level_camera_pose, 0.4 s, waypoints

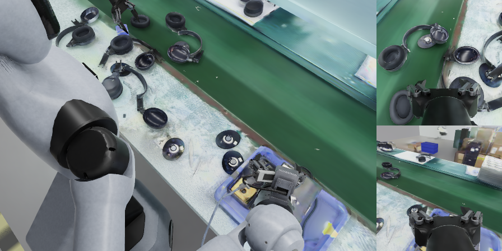R 236 704 345, 31 56 77, 94 -7 -33, 90. L -251 880 1097, 47 85 -25, -47 0 -88, 90. Camera 971, 0 84 54, 100 0 0
R559676336531556577594493467090 L437720524547585475453500412090

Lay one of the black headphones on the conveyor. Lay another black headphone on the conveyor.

R558674366521553582598492480090
